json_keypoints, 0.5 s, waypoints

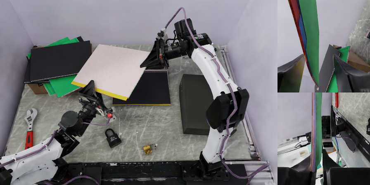R 333 -41 326, 0 93 -38, -6 -38 -92, 9. L 287 150 243, 88 -47 11, -6 -34 -94, 51. Camera -186 5 971, 52 -3 -85, -2 -100 2
{"right": {"points": [332.8, -151.9, 371.7, 334.2, -35.4, 339.4, 332.5, -46.2, 313.0]}, "left": {"points": [181.5, 205.7, 229.7, 284.5, 137.5, 209.9, 288.9, 161.5, 276.3]}}

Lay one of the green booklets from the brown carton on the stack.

{"right": {"points": [332.7, -152.9, 372.5, 334.7, -38.1, 336.3, 333.8, -45.6, 317.8]}, "left": {"points": [191.1, 200.8, 239.3, 294.5, 138.4, 243.5, 295.8, 149.3, 270.7]}}
